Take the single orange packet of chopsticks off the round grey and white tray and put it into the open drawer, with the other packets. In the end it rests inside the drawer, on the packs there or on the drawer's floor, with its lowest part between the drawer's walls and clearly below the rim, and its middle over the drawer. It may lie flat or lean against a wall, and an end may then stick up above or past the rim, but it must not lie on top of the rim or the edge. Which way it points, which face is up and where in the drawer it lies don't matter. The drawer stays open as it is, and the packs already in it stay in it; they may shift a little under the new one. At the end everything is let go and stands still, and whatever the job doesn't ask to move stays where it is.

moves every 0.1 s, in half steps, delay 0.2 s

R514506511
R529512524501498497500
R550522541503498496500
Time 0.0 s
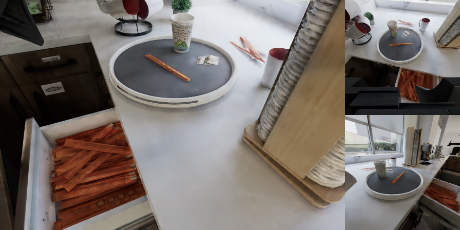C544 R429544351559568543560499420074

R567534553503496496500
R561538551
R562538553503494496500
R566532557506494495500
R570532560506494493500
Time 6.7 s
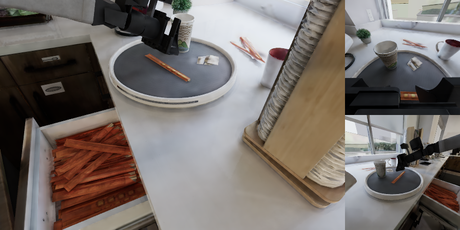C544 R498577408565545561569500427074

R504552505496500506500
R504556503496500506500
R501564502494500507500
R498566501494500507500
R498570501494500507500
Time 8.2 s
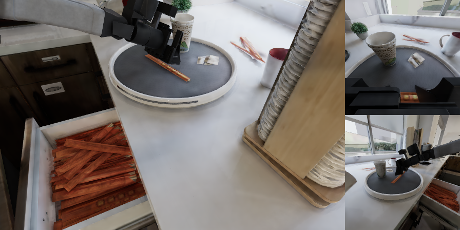C544 R500585409564547561569501427074

R494588496
R493590494496500506500
R491592495496500506500
R491592495496500506500
R491592495496500506500
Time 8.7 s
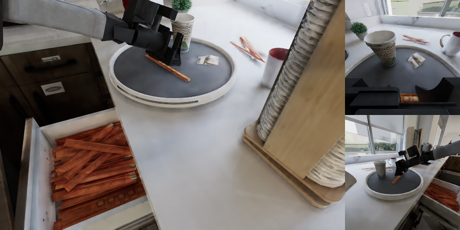C544 R500588409564546561569501427074

R491584495496500506500
R491578495496500506500
R491572495496502506500
R490574493496502506500
R488572493494500507500
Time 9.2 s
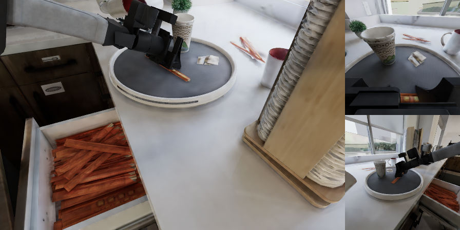C544 R500590410565545561569500427074

R500500500500500500500
R500500500500500500500
hold
hold
R496504497
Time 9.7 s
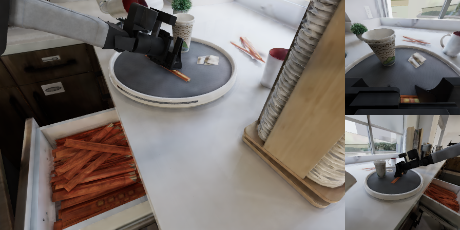C544 R501590410566542562569500427074

R496504495
R492504493497500504500
R488504488
R482506484495498504500
R475506479494498507500
R468506475493494510500
R463506473492490511500
R460506472490486511500
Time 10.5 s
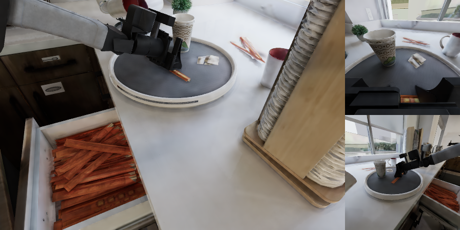C544 R501590410567540563569500427074

R461508469490484511500
R461506463488478512500
R456506459486472513500
R453508451486468513500
R451508448486464513500
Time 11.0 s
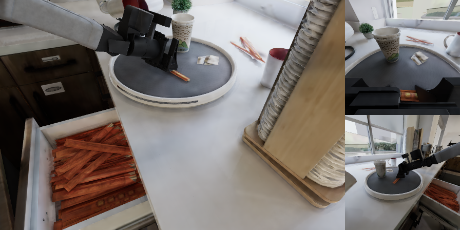C544 R497590408561541568574501433074

R452508445485462511500
R452508445487462510500
R451508441487462510500
R450508440487462510500
R453510442487464510500
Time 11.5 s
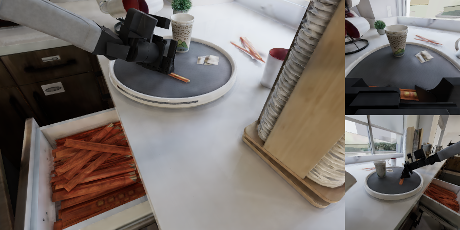C544 R493590402545543578586500450074

R455510446489468510500
R458510453490474511500
R461510459490480511500
R467506471488486512500
R471500480489492514500
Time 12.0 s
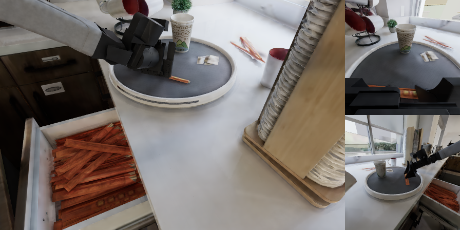C544 R490590396530542585594499467074

R474488486489496514500
R477476489489498514500
R477460489491500513500
R480444490492502511500
R486432489491514513500
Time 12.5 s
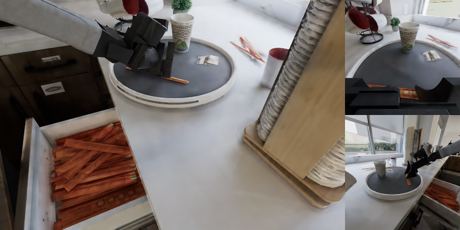C544 R488590395526545585596501470074

R488420488489526514500
R492414488487538515500
R494408492487548515500
R497408493488554512495
R502410490487558510495
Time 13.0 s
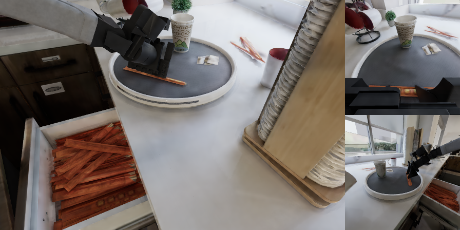C544 R486589393528555579592508461074

R505414487489560510500
R508416483490562507500
R506420480491564504500
R504420480490566502500
R503418483493566499495
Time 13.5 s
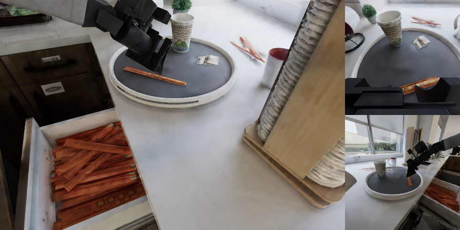C544 R484586393543566562576511435069

R503416483494566496495
R504422480495566494500
R502426477495566494500
R504430476496566491500
R502440477495566489500
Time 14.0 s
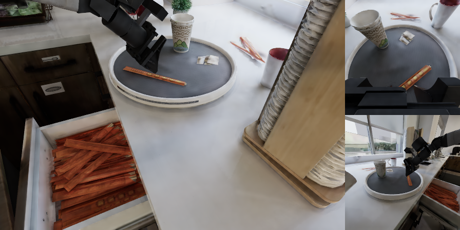C544 R483584393558572538549506413064

R500452476494566487495
R497468475494566487495
R496484473494564487500
R496500473492562488500
R495508471492556488500
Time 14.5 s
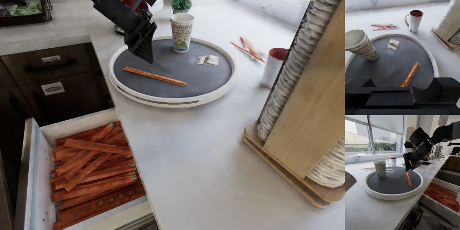C544 R482576392572568514517501401058

R495508471491554486500
R494502472492548484500
R498496477495546480500
R496496478497542479495
R498498481497540479495
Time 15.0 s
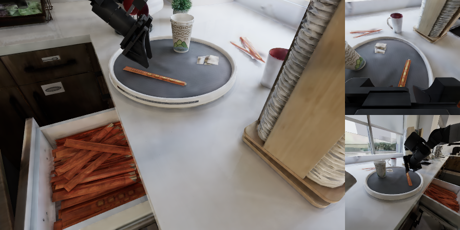C544 R481579390577562489488497401059

R499502483498534481500
R500502485499528483500
R498502486498522486500
R499498487499518487500
R498504490498514492500
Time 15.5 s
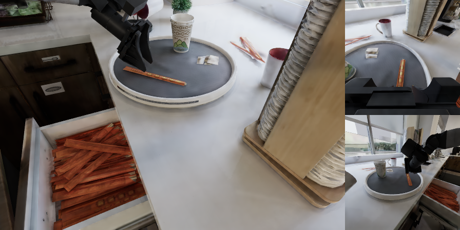C544 R480582389580555474470498405054

R496510491497510495500
R496510491496506497500
R497506493496506497500
R495506494497504499500
R495504494
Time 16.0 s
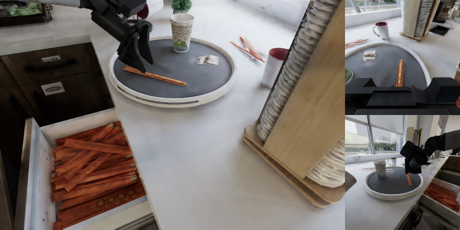C544 R480583388580552470466500406054

R495504494
R495506494
R495506494
R495506494
R496504495
R496502497
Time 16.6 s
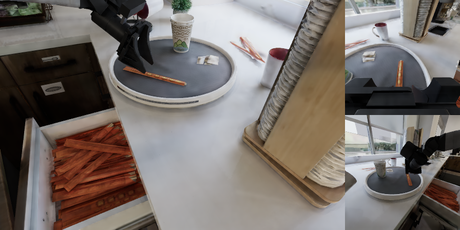C544 R480583388580551469464500407054

R498502496
hold
hold
hold
R501504506497500499500
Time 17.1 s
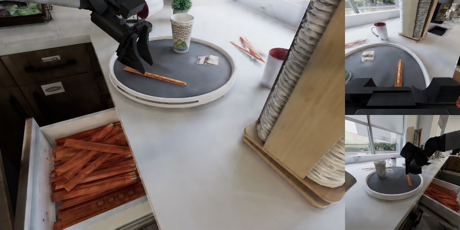C544 R480583388580551468464499407054

R501506513496502495500
R503510521497502493500
R506504528499504487500
R507496525502504486500
R512490521504504485500
R513484514507502488500
R515488513508502489500
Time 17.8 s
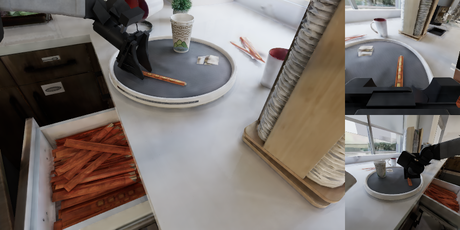C544 R478590390580548464463493407054

R517492512508502489500
R515498513509502491500
R515504513509500491500
R513508514508500494500
R512510512508500494500
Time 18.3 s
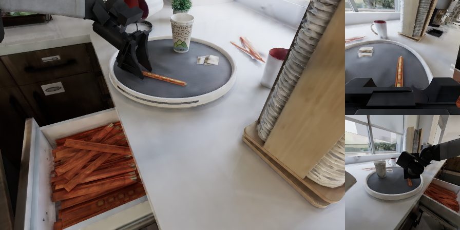C544 R479590390581546463462494408054

R510514513509498496500
R510516513509498496500
R510516513508498498496
R507516515510496502500
R506516517511494504500
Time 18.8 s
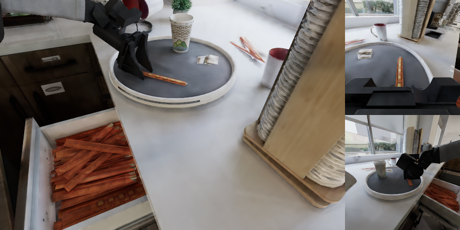C544 R479590390583541462460495408053

R504516514509496505500
R504516514509496505500
R504516514509496505500
R504516514509496505500
R505514511508496503500
R505514511506496504500
R504514509506496504500
R503512505504498505500
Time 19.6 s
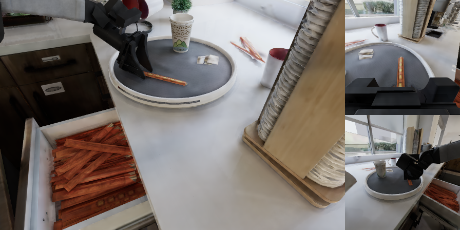C544 R479590391583542463461497408048

R502512504502498504495
R501512502502498504495
R501512502502498504493
R497510495497500504493
R497510495497500504495
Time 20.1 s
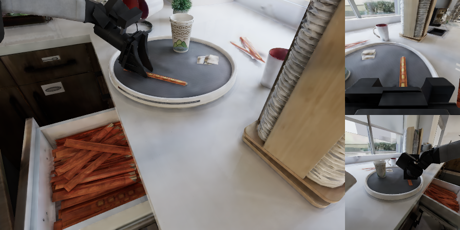C544 R480590392584543465462500408040

R497510493495500504493
R495510494495500504493
R496510491494500505493
R495510494495500504493
R495510494495500504495
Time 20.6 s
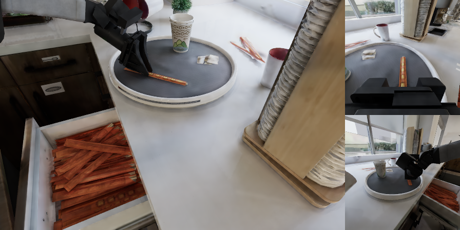C544 R480590393584543466462500407024

R495510494495500504493
R495510494497500504493
R495510494497500504495
R495510494497500504495
R495510494495500504506
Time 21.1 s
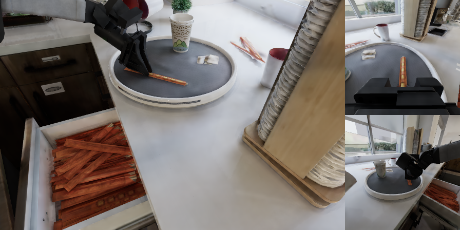C544 R480590393584543466462500407019

R495510494
R495510494
R495510494
R495510494
R495510494
R495510494
R495510494
R495498494
R495486494
R492462488
R489438481
R481414469
R473392455
R464376437496504502500
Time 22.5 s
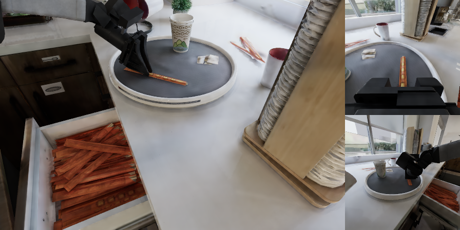C544 R480590392583545467463500407019

R463362429498508496500
R483364449503508488500
R486358447508512483500
R482362442509514482500
R469368424508516485500
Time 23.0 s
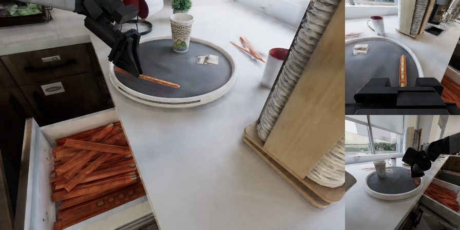C544 R474586384578551465464492407019

R467368414510518484500
R465372410512520483500
R465380410512520483500
R475392432511518482500
R472404431509518482500
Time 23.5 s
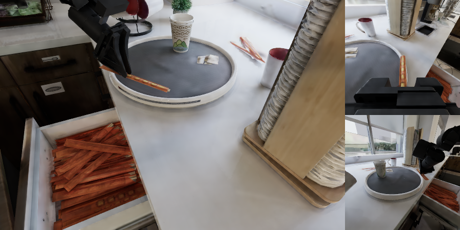C544 R466578371574554460458491410019

R470414426510518484500
R470418426508516485500
R470420421510518484500
R472424420511520482500
R468432422511520482500
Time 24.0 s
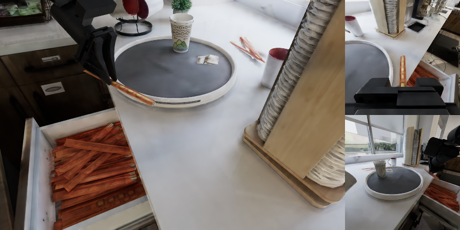C544 R459576358568558455450491414019

R469446424509520482500
R472458425510520484500
R472468425510520484500
R487456449510516480500
R497466460511514477500
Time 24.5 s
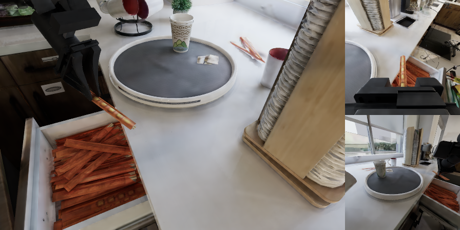C544 R450579343560562449442489419019

R503478468512514474500
R497496460512514474500
R509480472511512473500
R519484484512510470500
R531490495515508466500
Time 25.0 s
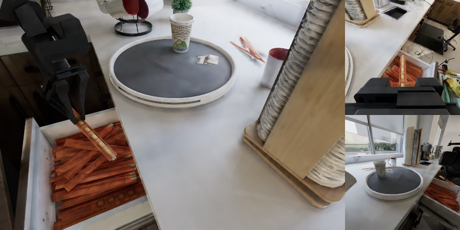C544 R442589332551565443436484425019

R527510492513508467500
R528496494511508471500
R536502501510506469500
R541516507510504469500
R534538502506504471500
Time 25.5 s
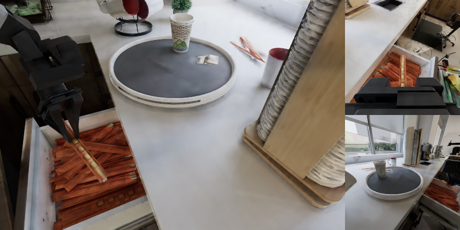C544 R439598328549566443433487427019

R530550499503504474500
R537542505505502473500
R545526512506502471500
R550512517508502470500
R550502517506502471500
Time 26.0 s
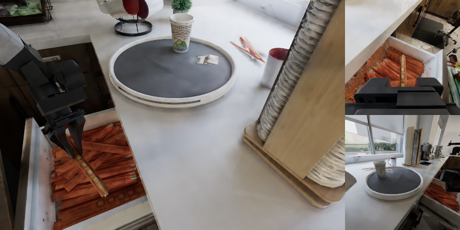C544 R437614326549566443432487427019

R546496514504502471500
R543488511503502474500
R541484507502502475500
R541480507502502475500
R539480508500502476500
